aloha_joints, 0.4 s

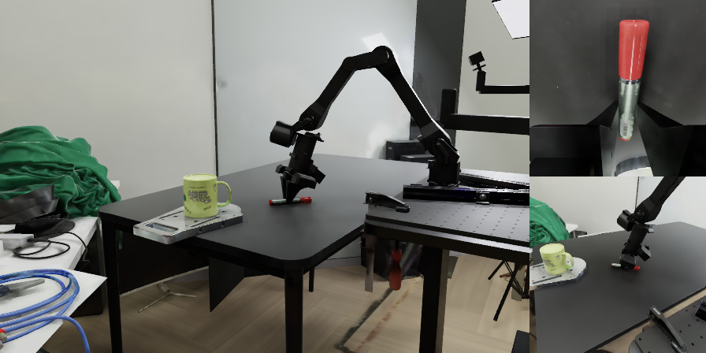R joints 12 125 70 -21 -11 142, 403 122 14, 20 24 -95, -78 63 0, 15. Camera -250 1165 335, 56 -80 -20, -82 -57 0
[0.213, 2.176, 1.218, -0.362, -0.196, 2.486, 0.17]

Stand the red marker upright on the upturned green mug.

[0.213, 2.140, 1.229, -0.409, -0.196, 2.486, 0.10]
